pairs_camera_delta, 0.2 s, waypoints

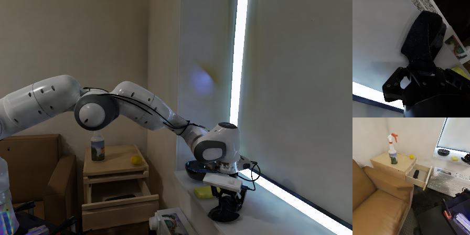R 207 354 951, 7 95 31, -84 -11 53, 62. Camera 554, 3 -99 -16

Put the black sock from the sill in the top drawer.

position x=-4 y=-30 z=-5 rotation rx=-0.5 ry=+0.2 rz=+0.2 grip=-39
